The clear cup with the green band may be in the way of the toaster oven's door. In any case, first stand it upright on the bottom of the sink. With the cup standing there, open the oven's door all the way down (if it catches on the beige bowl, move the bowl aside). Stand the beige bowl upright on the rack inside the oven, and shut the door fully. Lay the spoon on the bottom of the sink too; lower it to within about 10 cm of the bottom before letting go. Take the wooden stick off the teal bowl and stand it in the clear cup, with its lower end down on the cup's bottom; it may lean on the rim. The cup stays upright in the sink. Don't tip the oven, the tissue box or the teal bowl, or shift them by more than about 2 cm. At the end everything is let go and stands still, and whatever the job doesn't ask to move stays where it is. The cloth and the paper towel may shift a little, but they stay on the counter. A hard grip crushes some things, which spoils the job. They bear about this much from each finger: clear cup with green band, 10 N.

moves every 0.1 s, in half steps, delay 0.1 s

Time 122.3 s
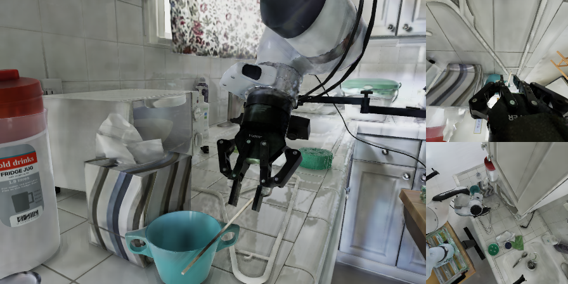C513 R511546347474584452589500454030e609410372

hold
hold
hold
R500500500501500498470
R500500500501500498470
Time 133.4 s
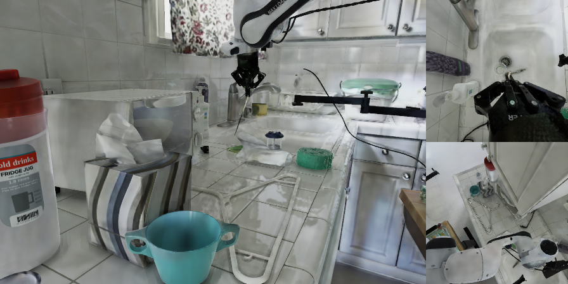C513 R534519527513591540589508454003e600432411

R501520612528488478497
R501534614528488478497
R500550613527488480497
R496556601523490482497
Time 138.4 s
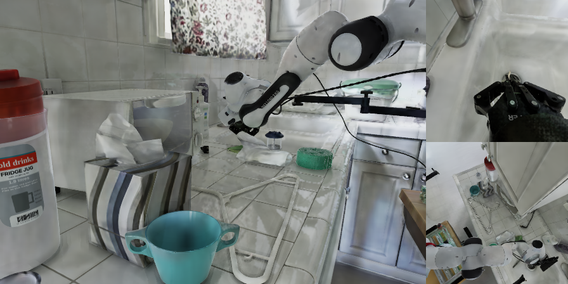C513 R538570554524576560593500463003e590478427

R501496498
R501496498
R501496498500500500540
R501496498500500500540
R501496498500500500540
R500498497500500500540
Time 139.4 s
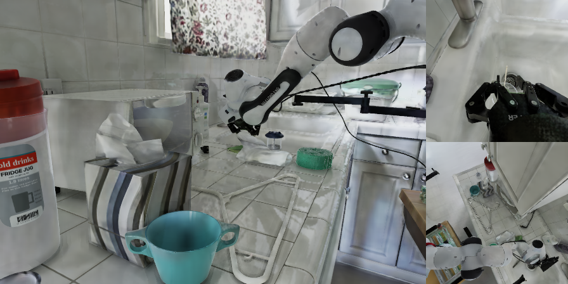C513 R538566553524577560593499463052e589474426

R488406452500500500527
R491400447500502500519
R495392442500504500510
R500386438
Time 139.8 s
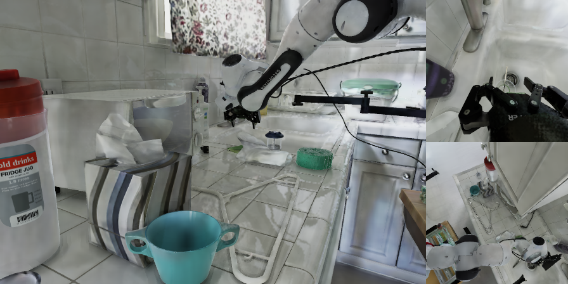C513 R533553548523576561594500465082e589462422

R501382437
R501380437
R507416453
R511454471
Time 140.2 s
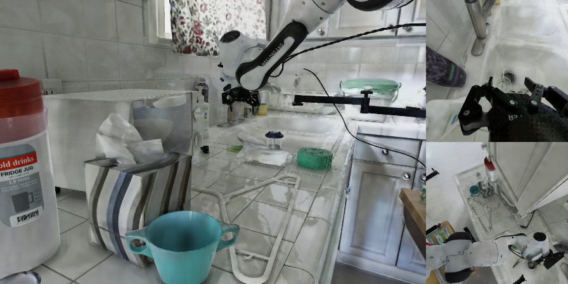C513 R531535540523576560594500465083e590448415

R514486488
R513506499
R509510504
R505504506
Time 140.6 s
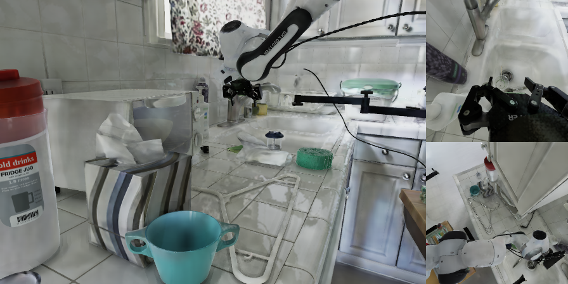C513 R532531536524577559593499464083e591443412

R503500510
R500498510
R500498510
R499498509
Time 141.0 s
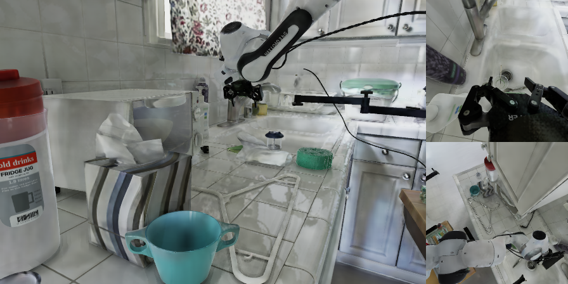C513 R533532536524577559593499463083e591443412

R497498508
R495500506
R495500506
R496502505
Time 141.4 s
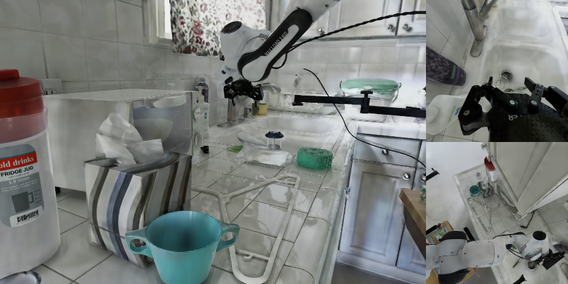C513 R533531537524577560593500463083e591443413

R498502503
R498504503
hold
hold
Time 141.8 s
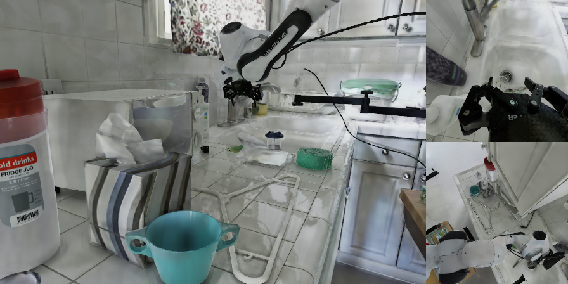C513 R533531537524576560593500463083e591443413

hold
hold
hold
hold
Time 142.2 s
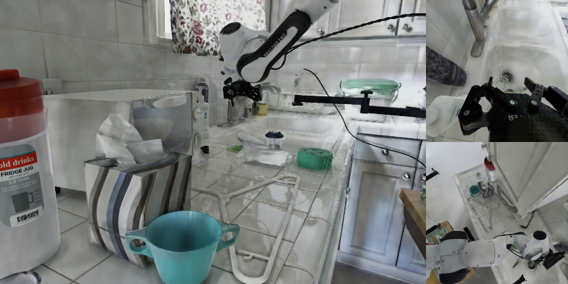C513 R532532538524576560593500463083e590444413

hold
hold
hold
hold
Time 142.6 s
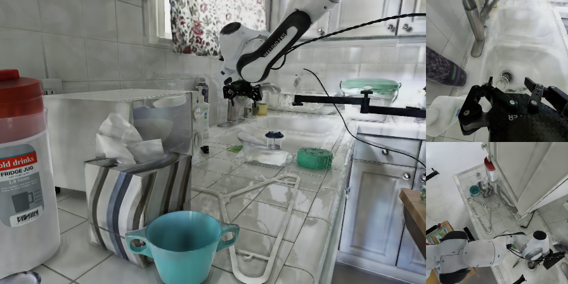C513 R532532538524576560593500463083e590444413

hold
hold
hold
hold
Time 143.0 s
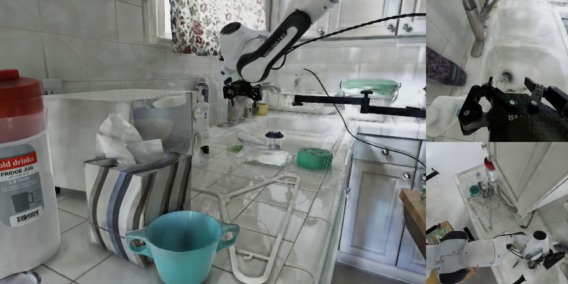C513 R532532538524576560593500463083e590444413

hold
hold
hold
hold
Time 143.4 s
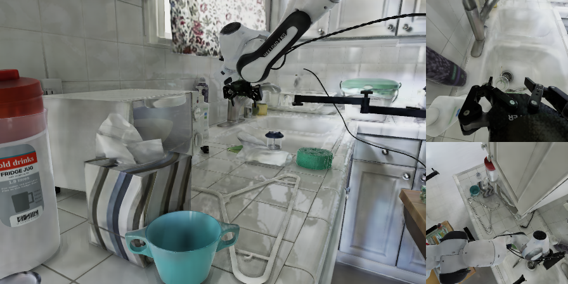C513 R532532538524576560593500463083e590444413

done
